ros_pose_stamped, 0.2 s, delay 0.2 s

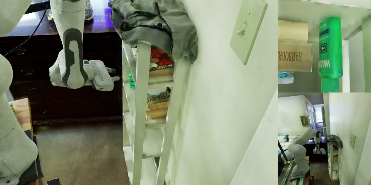R 436 358 -66, 97 -4 -23, 4 100 0, 42. Camera 174 -517 622, 30 69 -66, 92 -40 0
pose: {position: {x: 0.4361, y: 0.3580, z: -0.0658}, orientation: {x: 0.013, y: 0.784, z: -0.013, w: 0.620}}
gripper: {position: 0.0419}

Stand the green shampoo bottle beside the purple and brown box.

pose: {position: {x: 0.4437, y: 0.3654, z: -0.0674}, orientation: {x: 0.009, y: 0.781, z: -0.016, w: 0.624}}
gripper: {position: 0.0430}
